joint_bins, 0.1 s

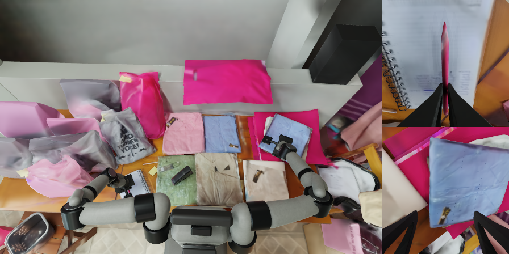R joints -71 72 -81 -90 16 28 -31, 460 -449 152, 39 -18 -90, 82 -37 43, 78. L joints -60 94 -89 -106 -56 -35 -28, 215 401 54, 0 1 -100, -50 87 1, 7. Camera -100 22 1246, 52 3 -85, 5 -100 -1

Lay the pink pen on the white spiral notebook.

128 128 128 128 128 128 128 228 130 127 128 131 126 128 134 0
